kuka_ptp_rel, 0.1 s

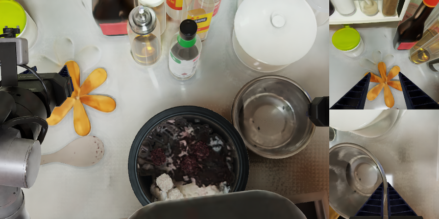R joints 4 -51 -15 -127 -67 93 -65, 273 -319 95, 26 24 -94, -5 -96 -26, 9. L joints -17 13 5 -140 17 103 79, 411 192 183, 68 -15 -72, -12 -99 9, 58. Camera 159 4 956, 18 -2 -98, -13 -99 0

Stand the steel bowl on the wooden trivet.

R: PTP_REL {A1 -0.50, A2 -4.92, A3 -2.26, A4 -0.60, A5 -5.55, A6 -0.17, A7 2.91}
R: GRIP(0.0)
L: PTP_REL {A1 -9.25, A2 10.61, A3 -6.66, A4 2.94, A5 15.83, A6 -0.50, A7 -13.45}
L: GRIP(45.9)
